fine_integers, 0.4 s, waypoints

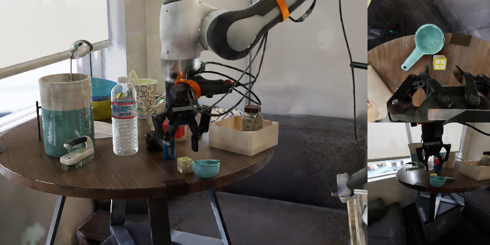R 502 262 51, -2 -1 -100, 77 64 -2, 58. Camera 215 1449 461, 23 -94 -27, -97 -23 -1
50222,26166,5086,-13242,-28321,234,5831

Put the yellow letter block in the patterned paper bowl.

49960,26232,2089,-13354,-28413,35,5819
